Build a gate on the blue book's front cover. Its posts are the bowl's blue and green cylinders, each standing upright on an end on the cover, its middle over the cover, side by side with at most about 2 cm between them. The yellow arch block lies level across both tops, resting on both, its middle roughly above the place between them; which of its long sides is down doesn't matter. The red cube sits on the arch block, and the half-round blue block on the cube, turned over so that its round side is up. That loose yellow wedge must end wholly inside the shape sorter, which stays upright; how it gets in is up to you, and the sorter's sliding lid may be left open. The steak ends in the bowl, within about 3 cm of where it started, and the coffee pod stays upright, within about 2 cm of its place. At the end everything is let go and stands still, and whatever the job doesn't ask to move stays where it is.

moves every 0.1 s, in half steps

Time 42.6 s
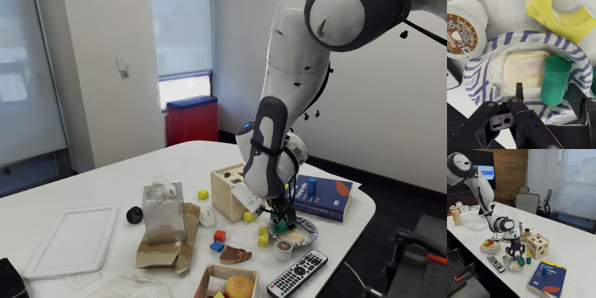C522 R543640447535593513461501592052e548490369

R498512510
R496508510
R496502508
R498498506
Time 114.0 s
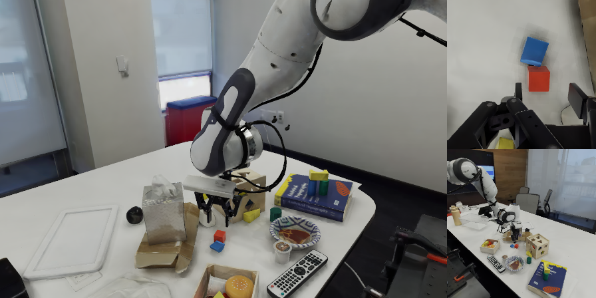C522 R491634440498600500406498535054e552491376

R504520510500498494500
R504518510500498494500
R502514510
R500508506
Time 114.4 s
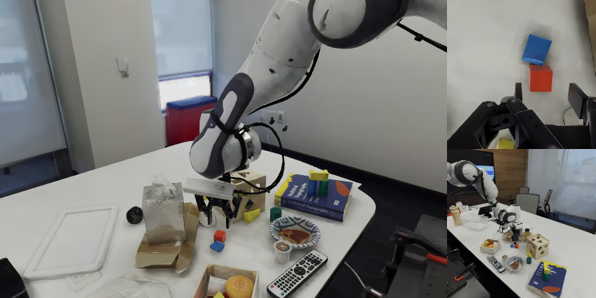C522 R492637441500600500406500535054e551493377

hold
hold
R502496498
R502496498
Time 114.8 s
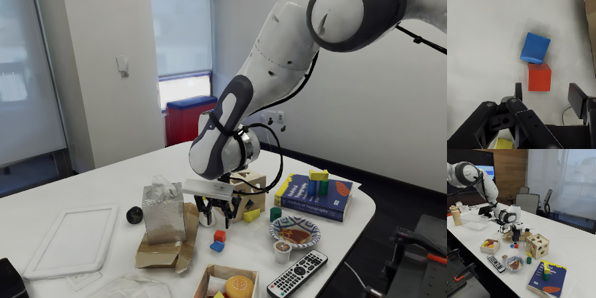C522 R491637442500600500406500534054e551494377

R502496498
R502496498
R502496498
R502496498
R502496498
R502496498
R502496498
R502496498
R502496498
R502496498
R502496496
R502496496
R502498496
R504498496
R504500496
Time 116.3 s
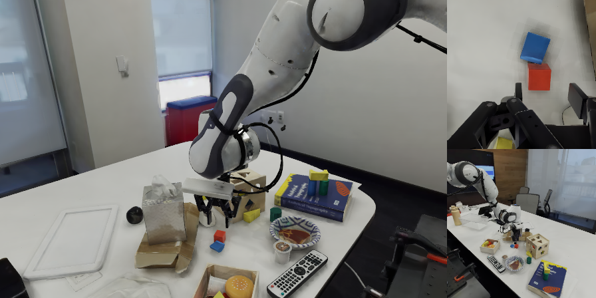C522 R492637442501600500406500534054e551494377

hold
R502518498
R500532500
R500542502
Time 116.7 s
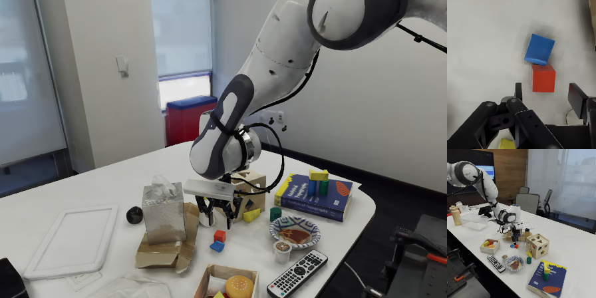C522 R493637441501600500406501535054e551494377

R496540504
R492544506
R488544510
R484542512502498504500
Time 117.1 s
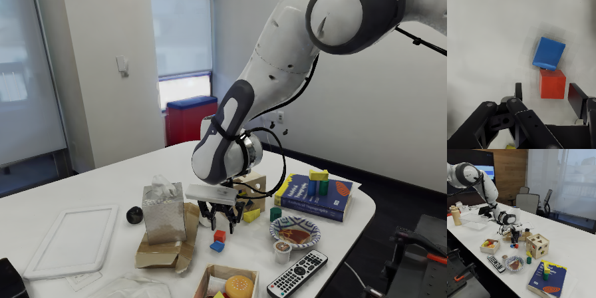C522 R495641439503600499406503534054e551495377

R480542514504498506500
R478542516504498506500
R478544516504498506500
R478542516502498506500
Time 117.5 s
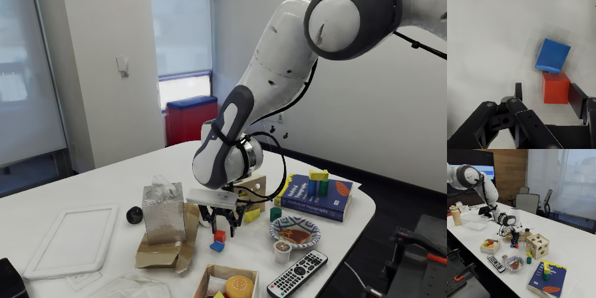C522 R495643439503600499406504534054e550497377

R478536516502498506500
R478530516502498508500
R480530516502498506500
R482530514502498506500
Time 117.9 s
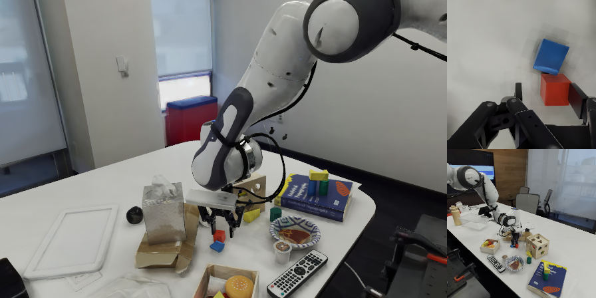C522 R495644439503600499406503534054e550498377

R482530514502498506500
R486530512502498506500
R494528510
R502524506
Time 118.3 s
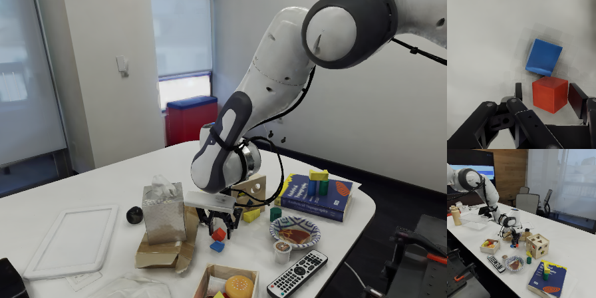C522 R493646440501600500406501534054e550500378

R498516506
R492504508
R490494506
R492490504
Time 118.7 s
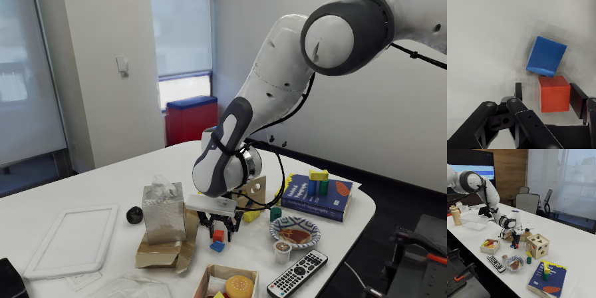C522 R493648441500600500406500533054e550503379

R496492500
R500494496
R502496494
R504496496
R504496496
R504496496
R504496496
R504496496
R504496496
R504496496
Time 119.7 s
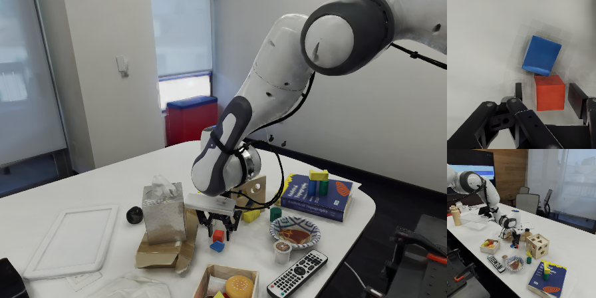C522 R492648442500600500406500533054e550503379

R504496496
R504496496
R504496496
R502498498
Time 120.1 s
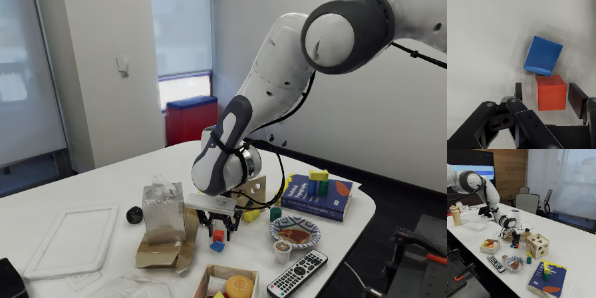C522 R492648441500600500406500533054e550502379

hold
hold
hold
hold
R500500500500500500460
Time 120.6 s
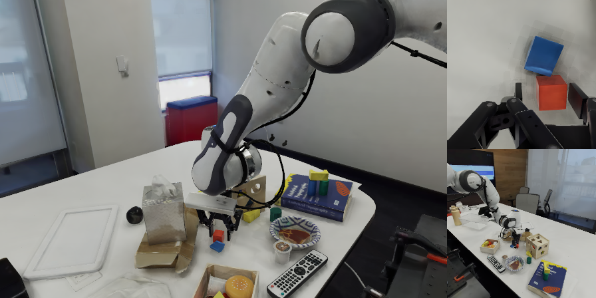C522 R492648441500600500406500533054e550502379

R500500500500500500460
R500500500500500500460
R500500500500500500460
R500500500500500500467
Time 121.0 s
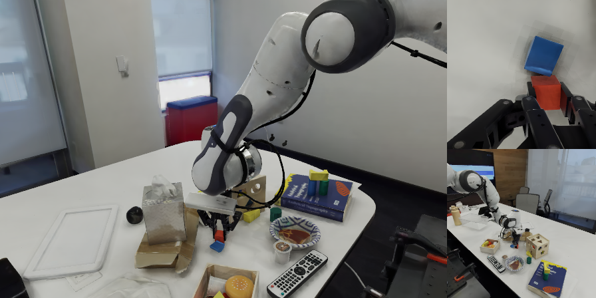C522 R492648441500600500406500533029e550502379

R500500500500500500471
R500500500500500500471
R500500500500500500471
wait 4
R500468500
R502434500
R524422512500486500490
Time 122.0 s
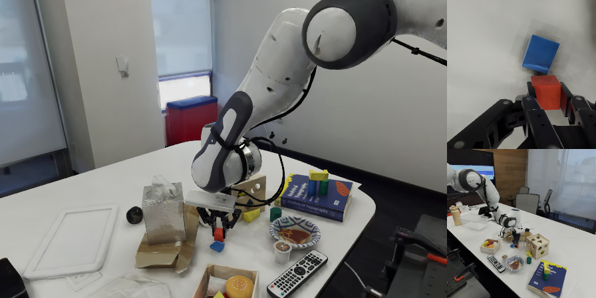C522 R492644442499600500405499533029e551499379

R550418522500474498490
R576434532500462496490
R594448538500456496490
R580468532500462496490
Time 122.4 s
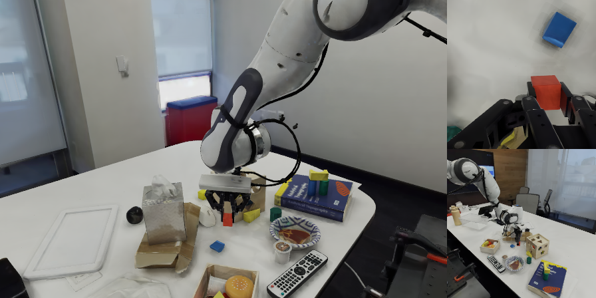C522 R500635447499600500401499516029e555490380

R576472532500460498490
R572472532500456498490
R556474526502462500490
R562470532502460500490
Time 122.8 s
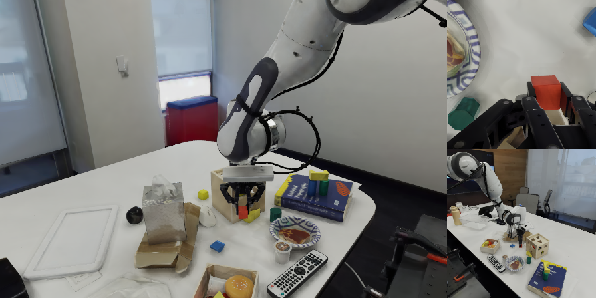C522 R511631451500600499400500497029e562485384

R566468538502456500490
R556472534504462500490
R562472538504460502490
R568470540504456502490
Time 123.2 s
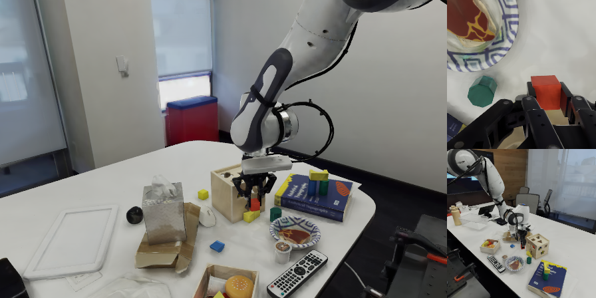C522 R519628455501600498402500481029e567482387

R556474534504464502490
R562472540504462502490
R566470542504458500490
R554474536506462500490
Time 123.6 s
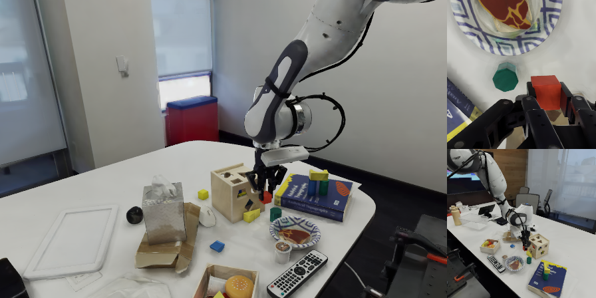C522 R530624460500600498409499460029e575478390

R560472540504460500490
R566468542504456500490
R554474536504464500490
R564470540504462500490
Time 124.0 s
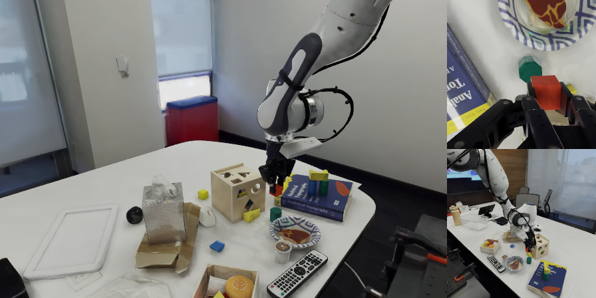C522 R539621465499600499418499443029e581476392

R568468540502458498490
R558472534502462498490
R564470538502460498490
R570468542502456498490
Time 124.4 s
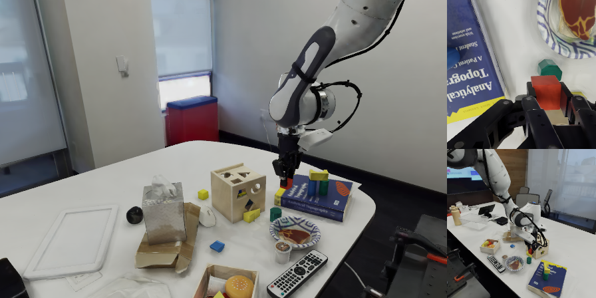C522 R547618470499600499429499430029e587474393

R560474536502464498490
R566470540502462498490
R570470544502458498490
R558474538502464498490
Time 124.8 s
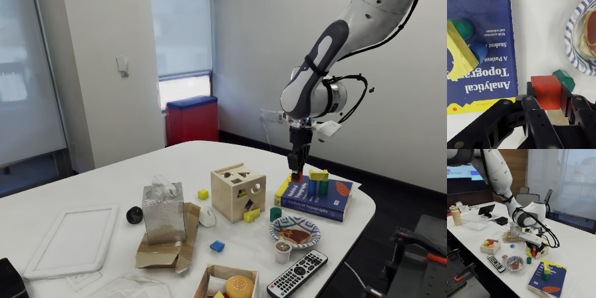C522 R558614475499600499446498416029e594472394

R564470544504462498490
R570468548504458498490
R558474544504464498490
R566470548502462498490
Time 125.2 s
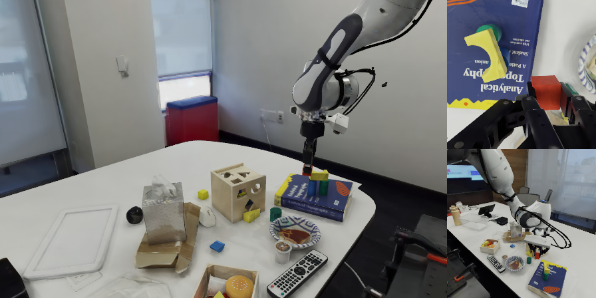C522 R567610479499600499463498407029e601470395

R568470552502458498490
R558474550502464498490
R558476552504466498490
R552482548504468496490
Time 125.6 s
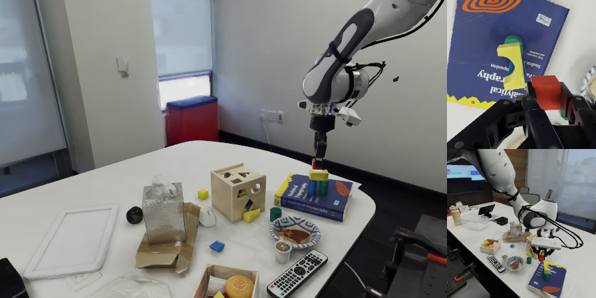C522 R575607482498600498478498402029e606470395

R546484546504470496490
R540488540504476496490
R528500536504484498490
R518510530502490498490
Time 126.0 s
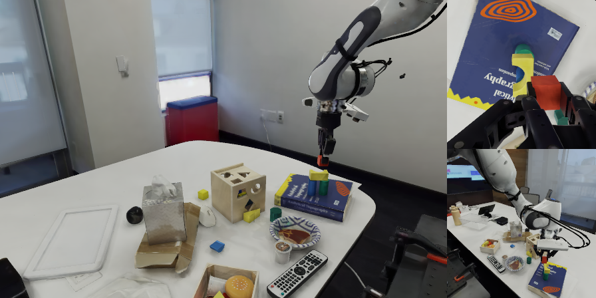C522 R581605485498600499492499400029e609470395

R512518528502494498490
R508524528
R508530530
R508532532
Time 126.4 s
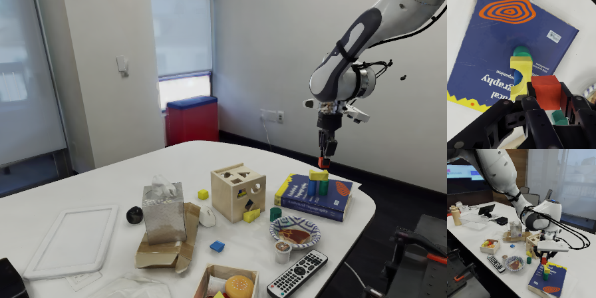C522 R581607485498600498493498400029e609470396

R508530534
R508524536506498498490
R508518536506498498490
R508514538506498498490
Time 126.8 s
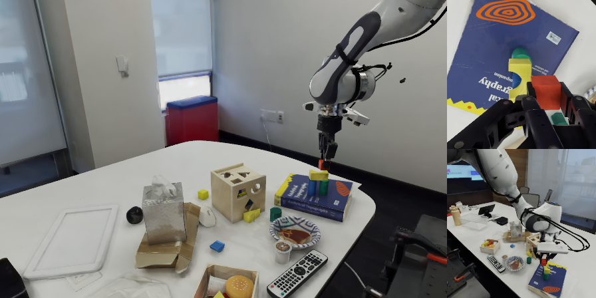C522 R582609484499600497494497400029e609471397

R506512538506500498490
R506512536506500498490
R506512536506500498490
R504512530506502498490
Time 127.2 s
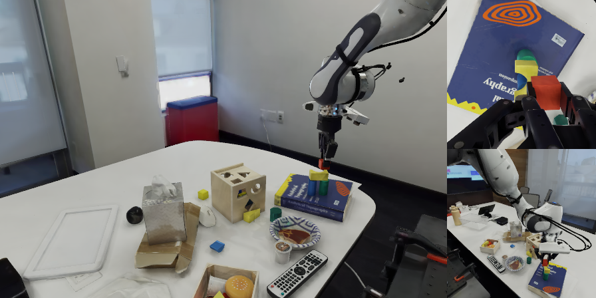C522 R583609487500600498495498400029e610473398

R502512522
R498508512
R496502506
R496498500
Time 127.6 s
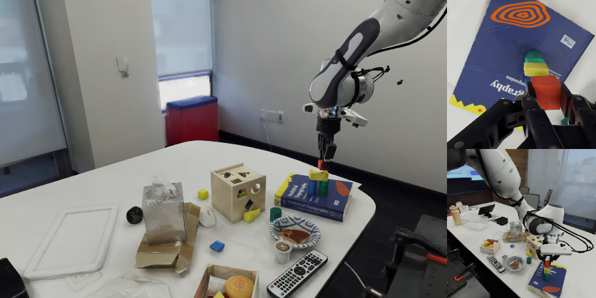C522 R583611489500600500495500400029e610475399

R498494498
R500496496
R502496496
R502496496
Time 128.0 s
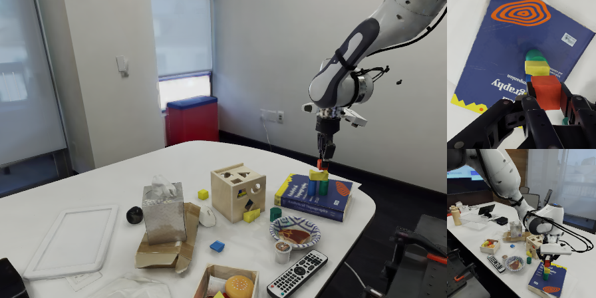C522 R582611489500600500494500400029e610475399

R502496496
R502496496
R502496496
R502496496
R502496496
R502496496
R502496496
R502496494
R502498494
R502500494
R502500496
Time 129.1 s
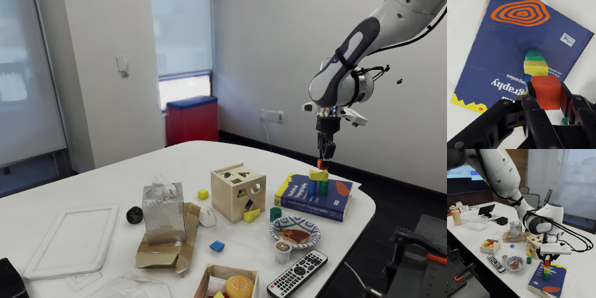C522 R582611489500600500494500400029e610474399

hold
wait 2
R502506502
R500512502500502500490
R500514502
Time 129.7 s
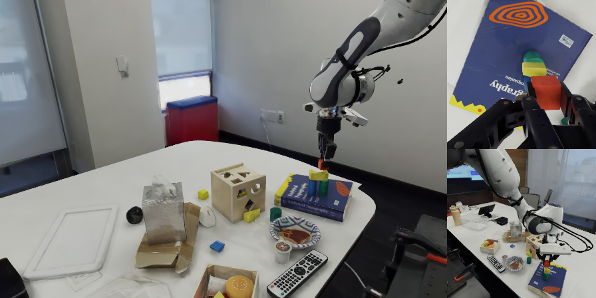C522 R583611488500600500494500400029e610474399

R498518504
R496524506500504500490
R494524508
R494522508
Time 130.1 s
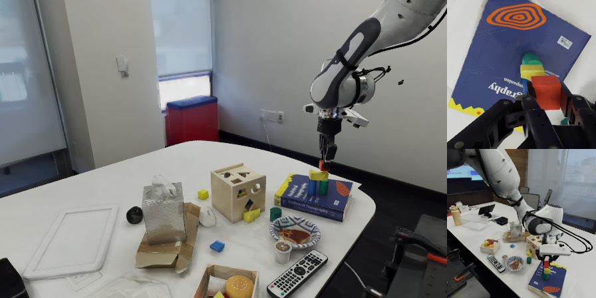C522 R583612488500600499492499400029e610474399

R492520510
R492518510
R492518510
R494516510
R494516510
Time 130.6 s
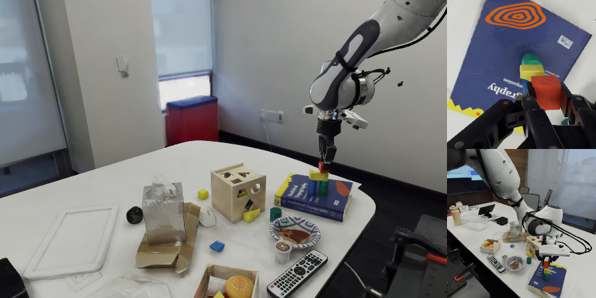C522 R583613488500600500492500400029e610475399

R496512510
R496506512
R498502510
R500498506
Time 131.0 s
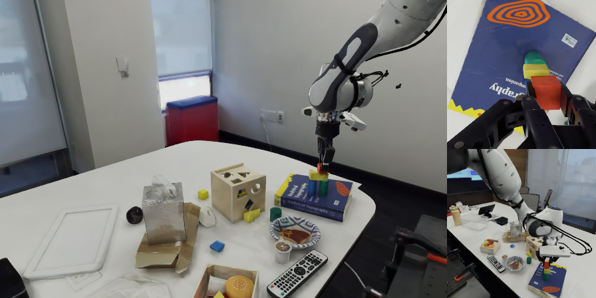C522 R582614489500600500492500400029e609476400

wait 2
R500498496
R500498496
R500498496
R500498496
R500498496
R500498496
R502498496
R502498496
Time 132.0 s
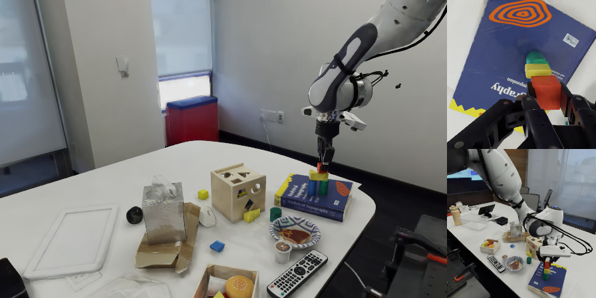C522 R582614489500600500492500400029e609477400

hold
hold
hold
R500498498500500500527
R500498500500500500527
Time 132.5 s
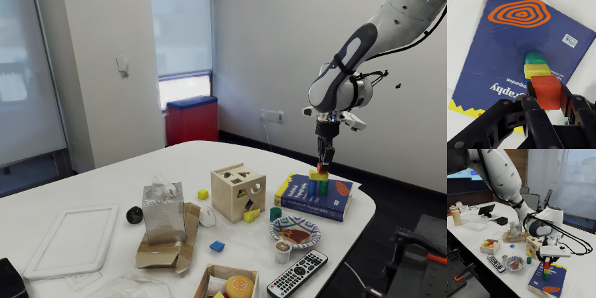C522 R582614489500600500492500400029e609477400

R500498500500500500527
R500498500500500500520
R500498500500500500512
hold
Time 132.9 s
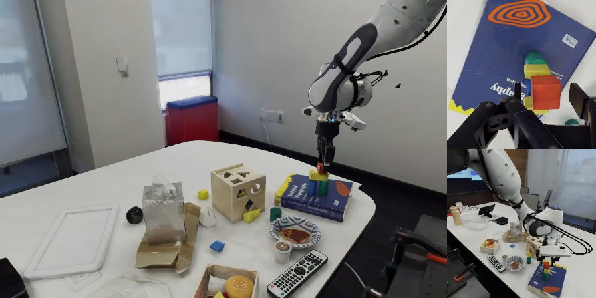C522 R582614489500600500492500400055e609477400

hold
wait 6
R500468498
R500436498
R478432484502504504500
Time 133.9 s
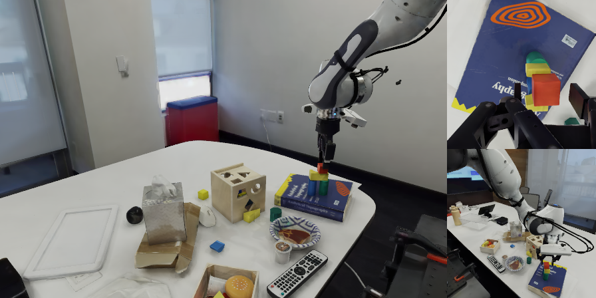C522 R583610490501600500492500400055e609475399

R454442466502508508500
R432476444502514510500
R422506430502516512500
R418524430504516514500
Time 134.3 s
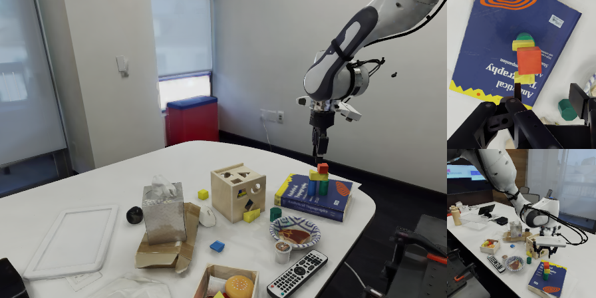C522 R574605485498600501487500401055e607470395

R440524448504512512500
R442522450506514512500
R438520452506516514500
R428520446508518516500
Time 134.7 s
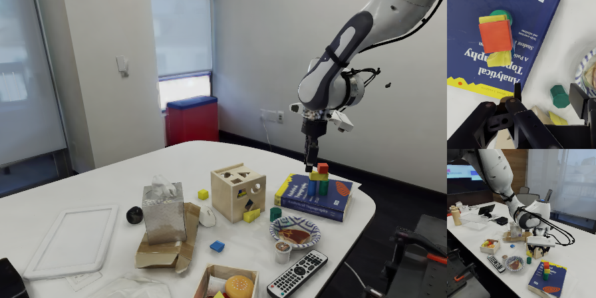C522 R566609479495600502482501402055e605469395

R442514456506514512500
R440514454506514512500
R438514454506516512500
R428518448506518514500
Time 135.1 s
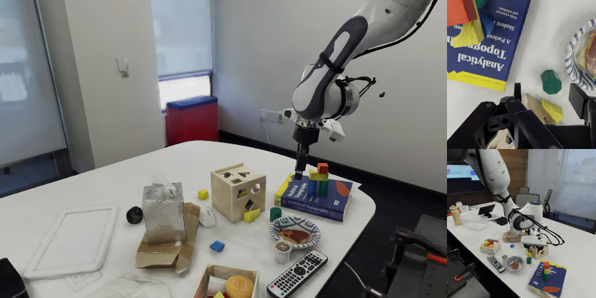C522 R555613472490599505476502403055e602469394

R444512458506514512500
R442514456506514512500
R438518456506516512500
R430522450506518514500
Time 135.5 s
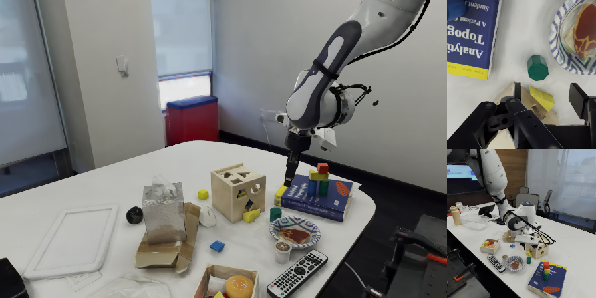C522 R547615466486599507471502404055e598469393

R444518460506514512500
R442522460506514512500
R440526460506516512500
R432532456506518512500
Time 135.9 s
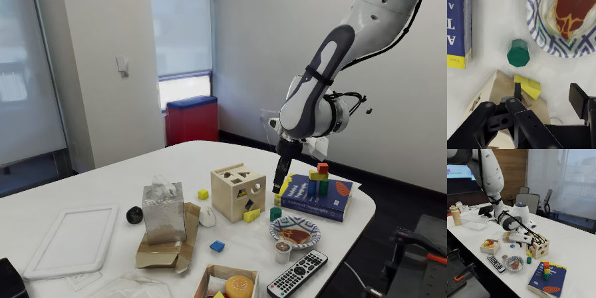C522 R536617459482598509465502406055e593469392

R448530466506514510500
R444532464506514510500
R442532464506516512500
R434534460508518512500
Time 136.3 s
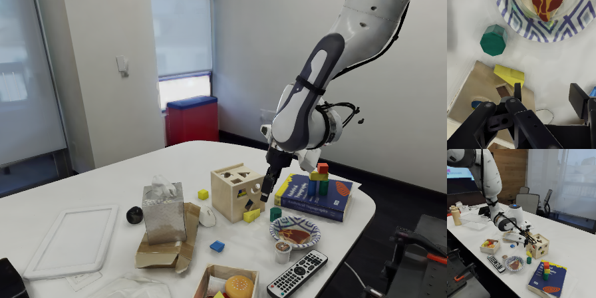C522 R528620453479597512460502408055e588471392

R450530470506514510500
R448530466506514510500
R444532466506516510500
R438534462508518512500
